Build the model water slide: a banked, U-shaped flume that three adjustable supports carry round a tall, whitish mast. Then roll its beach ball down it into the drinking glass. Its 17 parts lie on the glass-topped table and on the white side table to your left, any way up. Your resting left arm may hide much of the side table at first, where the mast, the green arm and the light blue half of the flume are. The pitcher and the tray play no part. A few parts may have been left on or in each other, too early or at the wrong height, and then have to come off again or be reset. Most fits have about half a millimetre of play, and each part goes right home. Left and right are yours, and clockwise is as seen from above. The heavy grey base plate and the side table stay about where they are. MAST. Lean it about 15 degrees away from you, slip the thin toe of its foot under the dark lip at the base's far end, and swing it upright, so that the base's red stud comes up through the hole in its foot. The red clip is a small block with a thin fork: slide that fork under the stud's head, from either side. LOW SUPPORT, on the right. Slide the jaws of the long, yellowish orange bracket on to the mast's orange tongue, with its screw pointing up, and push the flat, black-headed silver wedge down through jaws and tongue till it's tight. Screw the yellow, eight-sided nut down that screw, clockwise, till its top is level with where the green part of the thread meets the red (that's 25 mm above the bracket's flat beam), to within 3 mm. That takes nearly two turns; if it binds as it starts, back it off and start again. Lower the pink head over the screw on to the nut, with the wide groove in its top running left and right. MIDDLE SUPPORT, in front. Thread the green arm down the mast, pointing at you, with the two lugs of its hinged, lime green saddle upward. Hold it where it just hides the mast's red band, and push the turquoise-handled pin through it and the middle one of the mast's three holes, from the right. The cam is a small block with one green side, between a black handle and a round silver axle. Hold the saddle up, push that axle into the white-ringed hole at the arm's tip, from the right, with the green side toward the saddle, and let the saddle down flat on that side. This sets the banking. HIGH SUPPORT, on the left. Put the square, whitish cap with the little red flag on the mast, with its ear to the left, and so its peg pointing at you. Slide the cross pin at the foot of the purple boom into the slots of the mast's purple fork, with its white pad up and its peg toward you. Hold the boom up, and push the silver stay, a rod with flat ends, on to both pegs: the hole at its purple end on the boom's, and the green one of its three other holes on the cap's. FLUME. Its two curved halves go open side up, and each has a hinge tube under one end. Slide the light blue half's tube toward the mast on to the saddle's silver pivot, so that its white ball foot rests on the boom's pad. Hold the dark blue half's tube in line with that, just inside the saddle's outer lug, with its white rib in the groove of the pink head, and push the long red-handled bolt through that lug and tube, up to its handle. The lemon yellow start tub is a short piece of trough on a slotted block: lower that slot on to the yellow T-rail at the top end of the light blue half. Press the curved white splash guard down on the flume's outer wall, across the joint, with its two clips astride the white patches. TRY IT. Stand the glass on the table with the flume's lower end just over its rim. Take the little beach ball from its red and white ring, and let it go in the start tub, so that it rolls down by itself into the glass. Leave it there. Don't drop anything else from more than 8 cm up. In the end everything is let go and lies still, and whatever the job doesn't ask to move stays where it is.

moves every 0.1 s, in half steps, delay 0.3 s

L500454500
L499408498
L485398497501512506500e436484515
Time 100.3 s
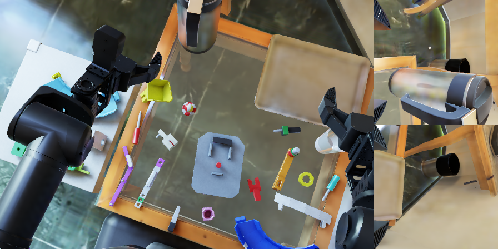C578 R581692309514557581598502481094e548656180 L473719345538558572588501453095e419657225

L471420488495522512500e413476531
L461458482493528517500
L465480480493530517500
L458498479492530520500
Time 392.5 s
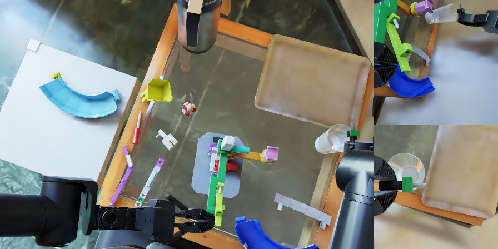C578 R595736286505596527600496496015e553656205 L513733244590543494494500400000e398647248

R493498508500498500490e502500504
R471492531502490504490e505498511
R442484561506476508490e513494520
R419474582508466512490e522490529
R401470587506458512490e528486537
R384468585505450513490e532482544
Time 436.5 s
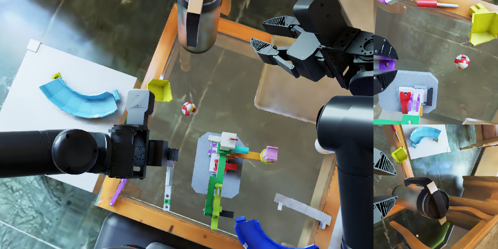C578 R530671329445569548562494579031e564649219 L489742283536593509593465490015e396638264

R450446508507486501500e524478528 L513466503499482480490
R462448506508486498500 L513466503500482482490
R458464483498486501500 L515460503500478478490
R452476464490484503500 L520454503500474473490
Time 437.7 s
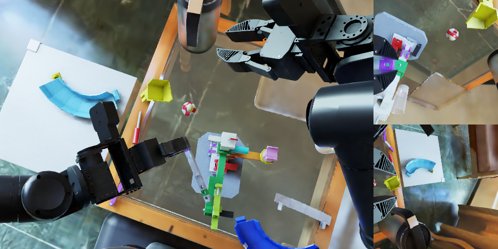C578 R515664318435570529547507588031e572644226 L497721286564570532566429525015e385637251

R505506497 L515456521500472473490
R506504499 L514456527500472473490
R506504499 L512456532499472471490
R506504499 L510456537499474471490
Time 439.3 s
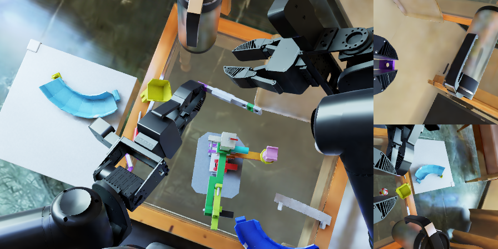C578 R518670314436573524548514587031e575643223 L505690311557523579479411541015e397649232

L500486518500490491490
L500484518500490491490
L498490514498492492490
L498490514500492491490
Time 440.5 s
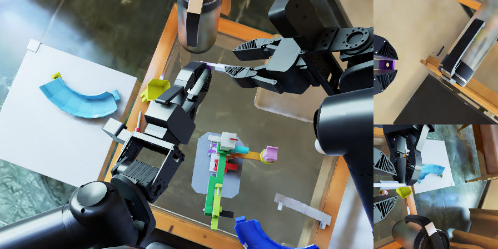C578 R518670314436573524548513587031e576643223 L506683318548515587459416537015e406653228

hold
hold
hold
hold
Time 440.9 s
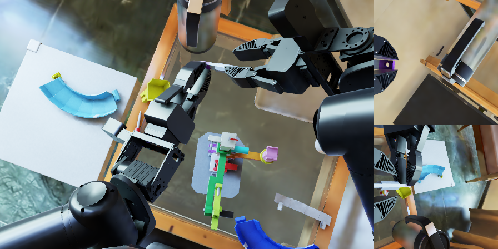C578 R518670314436573524548514587031e576643223 L506683318547515587459417537015e406653228

R488514504
R480524506
R473526505500498500500
R480514506
R482512505
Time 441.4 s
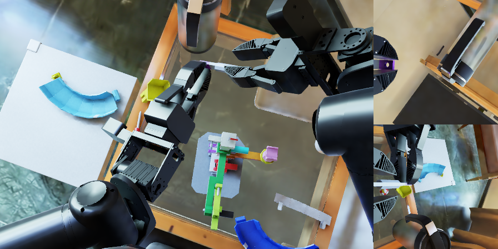C578 R518671315436573525548513587031e576643223 L506683318547515587459417537015e406653228

R483512506
R481512503
R487506502
R487506502
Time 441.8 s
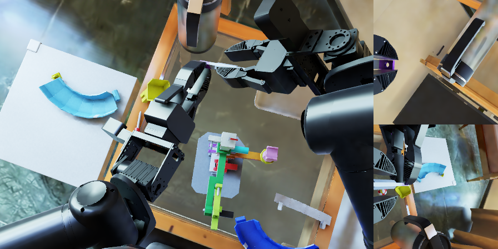C578 R515675316436573524548513587031e573644224 L506683318547515587459417537015e406653228

R486508503
R483510502e498498505
R486508503e501496506
R495504503499500498470
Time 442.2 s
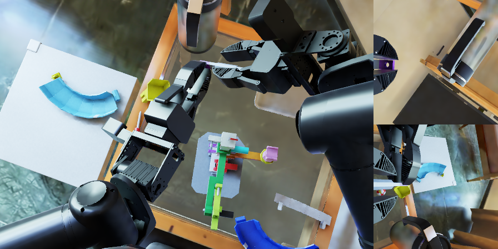C578 R513677316436573524548513587031e572644224 L506683318547515587459417537015e406653228

R501502502499500498470
R501500502500500500480
R499500498500500500487
R499500498500500500487
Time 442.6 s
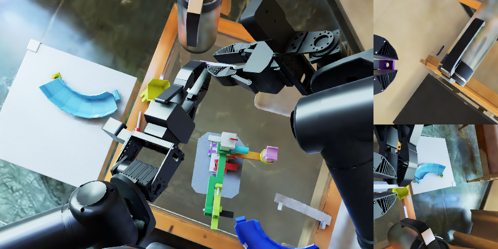C578 R511678316436573524548513587018e572644225 L506683318547515587459417537015e406653228

R499500498500500500487
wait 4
L500500500501500502516
L500500500501500502516
L500500500500500500514
L500500500500500500506
hold
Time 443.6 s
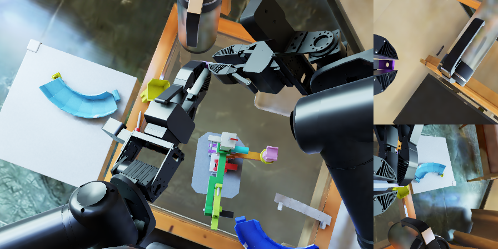C578 R511678316437573524548513587014e572644225 L506683318547515587459416537020e406653228

hold
hold
hold
L487496475
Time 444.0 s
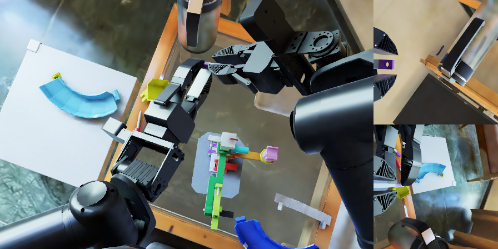C578 R511678316437573524548513587014e572644225 L506683318547515587459416537030e405653228

Re500500500 L487496475e481492494
Re500500500 L494502485e486494512
Re500500500 Le491496522
Re500500500 Le492496524
Re500500500 Le492496524
Re500500500 Le492496524
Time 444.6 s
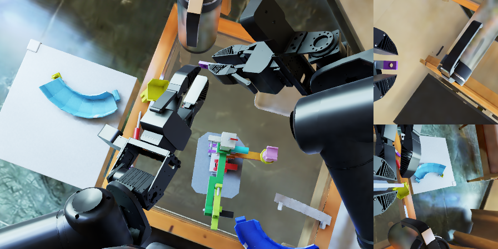C578 R511678316437573524548513587014e572644225 L504683315547515587459416537030e403652228

Re500500500 Le492496529
Re500500500 Le493494530
Re500500500 Le493494530
Re500500500 Le493494530
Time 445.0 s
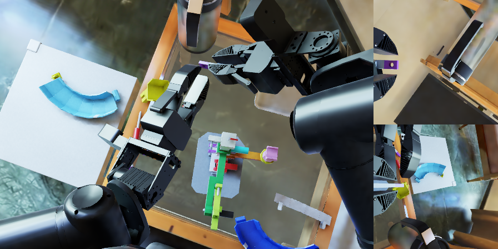C578 R511678316437573524548513587014e572644225 L504683315547515587459417537030e402651232

Re500500500 Le494494532
Re500500500 Le494494532
Re500500500 Le494492532
Re500500500 Le494492532
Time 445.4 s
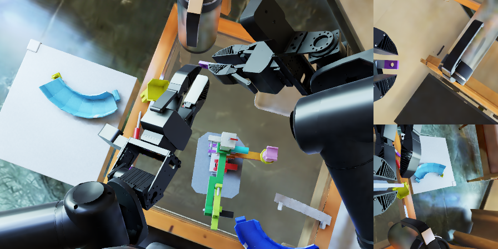C578 R511678316437573524548513587015e572644225 L504682315547515587459417537030e401651236

Re500500500 Le496492531
L484496474
L471506457499508507496
L468524447496516513500
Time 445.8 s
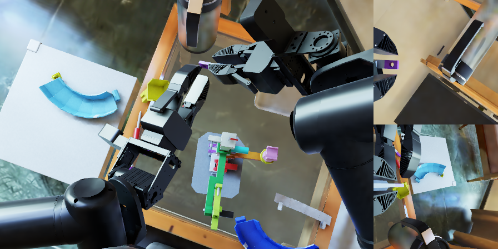C578 R511678316437573524548513587015e572644225 L504682315547515587459417537030e399649241

L470534464497522520500
L476540474496528522500
L474542484497528524500
L473540487497528524500
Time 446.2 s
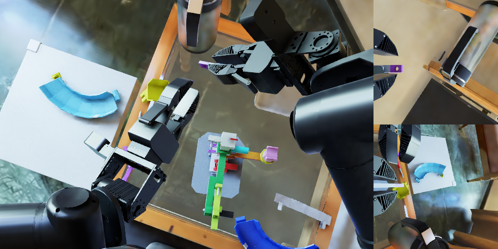C578 R511678316437573524548513587015e572644225 L500685307553519583468414540027e392645242

L474542484497528524500
L471542488497526524500
L471544488497526524500
L470542491497526524500
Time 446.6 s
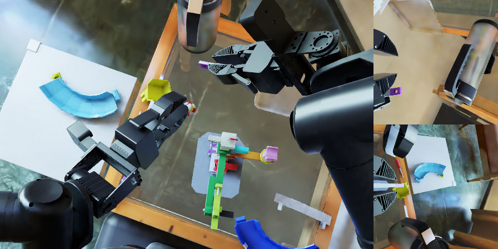C578 R511678316437573524548513587015e572644225 L496693303566531568493412547027e383636249

L469542491497526524500
L467540492496526522500
L467540492496524522500
L468540494498524523500
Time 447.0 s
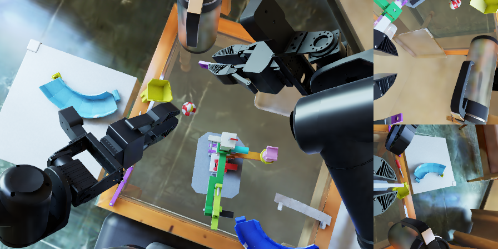C578 R511678316437573524548513587015e572644225 L492702298572546552519415548027e379628255

L470540493498524521500
L469540496496524522500
L469538496496524522500
L471536497498524521500
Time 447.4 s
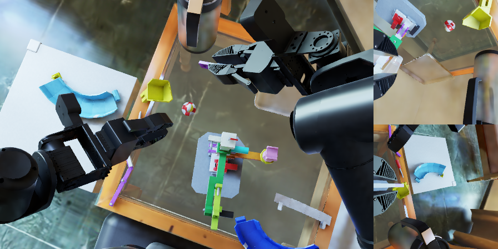C578 R511678316437573524548513587015e572644225 L487711294572560535544421543027e377623259

L471538497498524521500
L474536498495524521500
L478534496495524521500
L479534498497524520500
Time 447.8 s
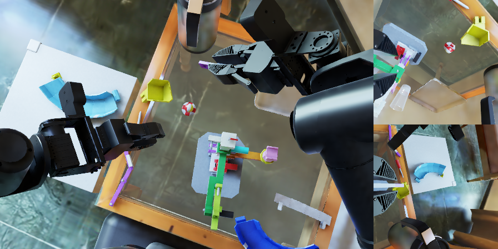C578 R511678316437573524548513587015e572644225 L482720290566573518566432533027e377621263

L478534493497524520500
L479534495495524521500
L483534493494524519500
L484534495496522518500
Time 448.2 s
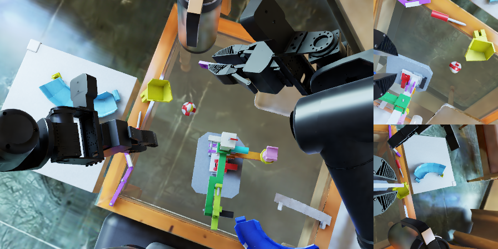C578 R511678316437573524548513587015e572644225 L477729287554584503583447518027e380622267

L480534492495522521500
L481534489494524519500
L485532492494524519500
L484534490495524521500
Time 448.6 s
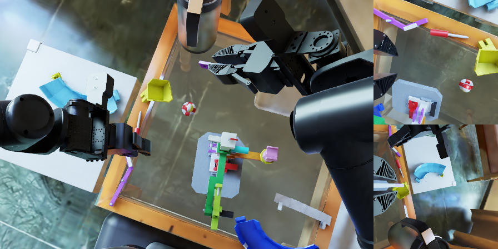C578 R511678316437573524548513587015e572644225 L471738283537592491593463501027e386625271

L486534489494524519500
L483534489494524519500
L484532490494522519500
L489526492494516514500
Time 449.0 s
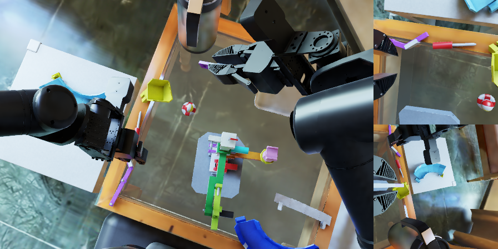C578 R511678316437573524548513587015e572644225 L467746280517597483596479481027e396629276

L493520495497512511500
L496508500496504505500
L498506496495502503500
L496508500497504504500
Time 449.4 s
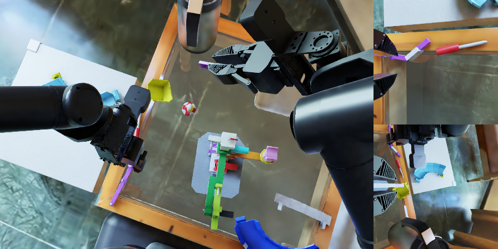C578 R511678316437573524548513587015e572644225 L463753277500598479593493464027e406633279

L500508496496506505500
L496506497496504505500
L497506499497502504500
L496508497497502504500
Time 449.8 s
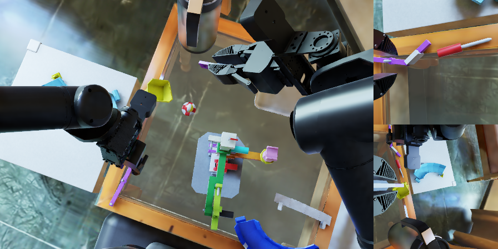C578 R511678316437573524548513587015e572644225 L461756276493597478591497458027e410635279

L499504498496502502500
hold
L503496505
L505496504496494497500
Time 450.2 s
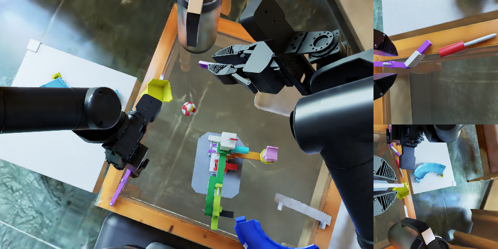C578 R511678316437573524548513587015e572644225 L460758274487597478588501453027e415636280

L505496504496494497500
L502496504
hold
hold
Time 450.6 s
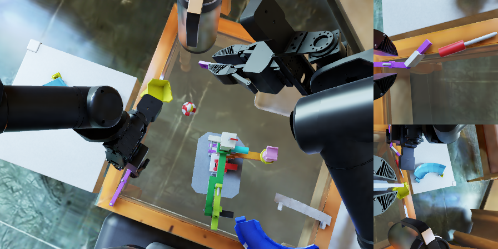C578 R511678316437573524548513587015e572644225 L460758275487597477588501453027e415636280

hold
hold
hold
hold
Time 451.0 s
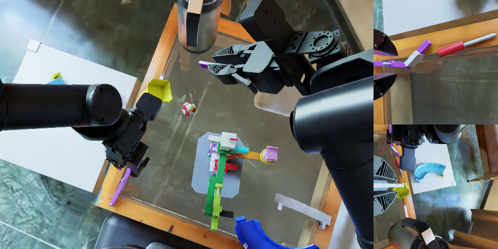C578 R511678316437573524548513587015e572644225 L460758275488596477589500454027e416636281

L498516496
L496528493
L496528488
L497524490501502502500
L499520494
L501516493
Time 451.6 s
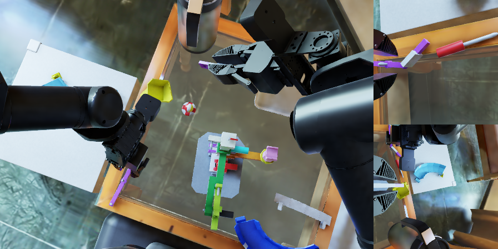C578 R511678316437573524548513587015e572644225 L460761274488596476589500455027e417637280

L499516494
L499516494
L499514494
L500512496
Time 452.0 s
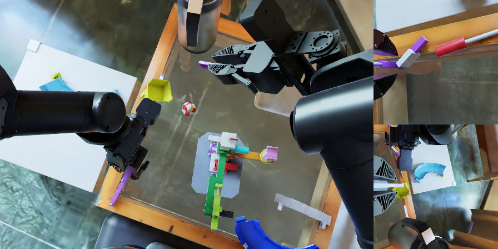C578 R511678316437573524548513587015e572644225 L459765274488597477589501454027e420639279

L500506496500500500473
L501502497500500500473
L501500497500502500482
L501500497500502500491
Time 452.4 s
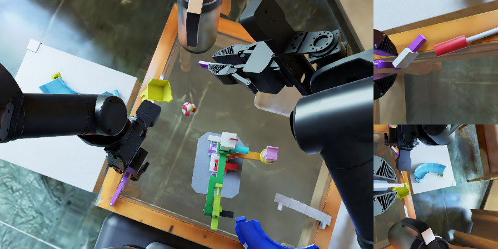C578 R511678316437573524548513587015e572644225 L459767273487597477589501454018e421640278

L501500497500500500491
L501500497500500500491
hold
hold
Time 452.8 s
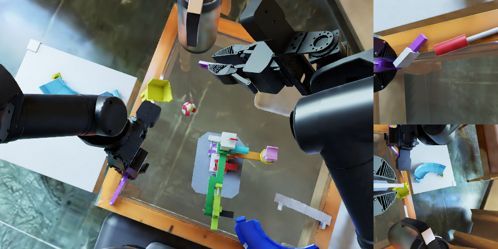C578 R511678316437573524548513587015e572644225 L459767273487597477589501454010e420640278

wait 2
L500472500
L500446500
L511454499503486501491
L520472492505474502491
L517488480505470502491
L514498479505468502491
L516502478506466504491
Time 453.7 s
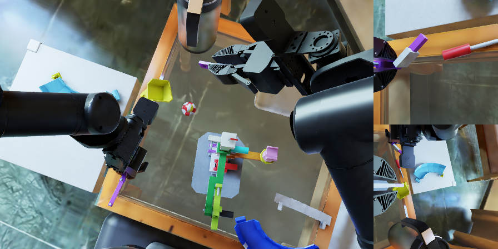C578 R511678316437573524548513587015e572644225 L460760272487597478592503460010e414637278

L516502478506466504491
L515500477505466502491
L511500478506466504491
L512500480505466502491
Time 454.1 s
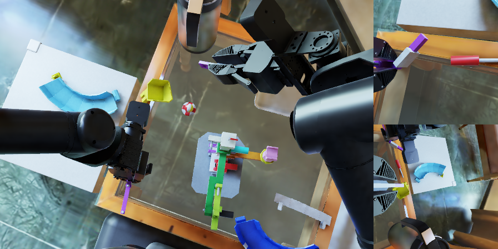C578 R511678316437573524548513587015e572644225 L462759269490598480598507484010e409639274

L514500479504464500491
L511502483503464501491
L512502480501466497491
L513500486500466496491
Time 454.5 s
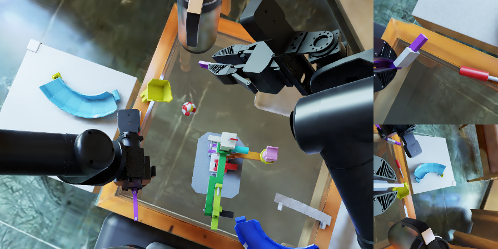C578 R511678316437573524548513587015e572644225 L465759266493598483599509510010e406642268

L509500486500464496491
L507500492499464494491
L508500489498466492491
L506500495497466490491
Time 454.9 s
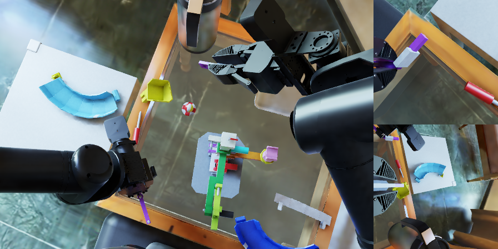C578 R511678316437573524548513587015e572644225 L467760263498599483593508535010e403644262

L505500493496466488491
L503500496497466490490
L505498493497466490490
L504510495497478495490
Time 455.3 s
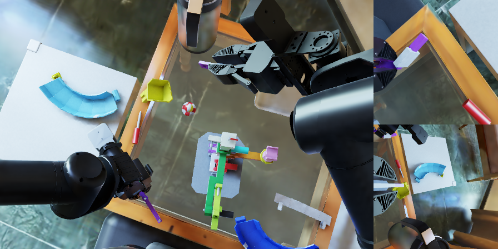C578 R511678316437573524548513587015e572644225 L469760261511598483580502560010e400645257

L501520497499490498490
L503522501501494497490
L504518498499494498490
L502510499
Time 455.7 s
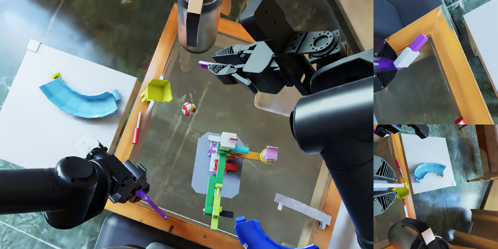C578 R511678316437573524548513587015e572644225 L469761260517597484569500572010e397645253

L504508500
L503514501
L503516501
L503514501
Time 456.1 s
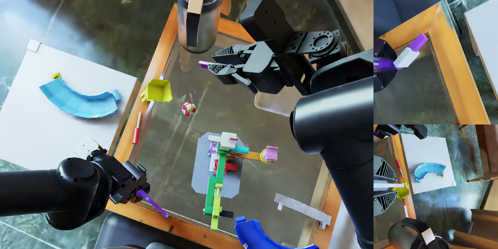C578 R511678316437573524548513587015e572644225 L469764260519597484567499574010e399646252

L503506501
L504502498
L504500500
L504500500
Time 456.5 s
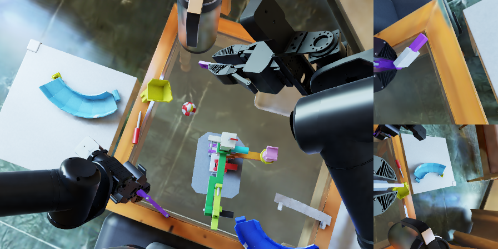C578 R511678316437573524548513587015e572644225 L469767260519597484567499575010e400647252

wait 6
L500500500500500500517
L500500500500500500517
L500500500500500500514
L500500500500500500506
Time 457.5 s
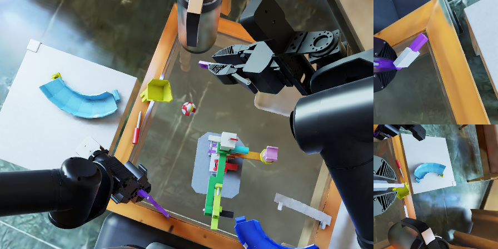C578 R511678316437573524548513587015e572644225 L469767260519597484567499574011e401647252

hold
hold
hold
hold
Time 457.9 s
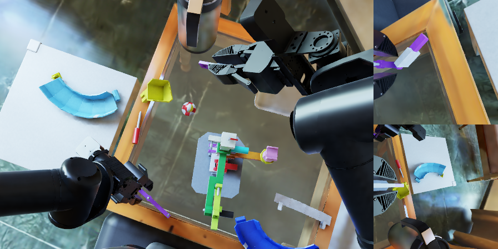C578 R511678316437573524548513587015e572644225 L469767260519597484567499574025e400647252

L495470503
L488442508
L489414510
L497398508
L504434503
L504478503
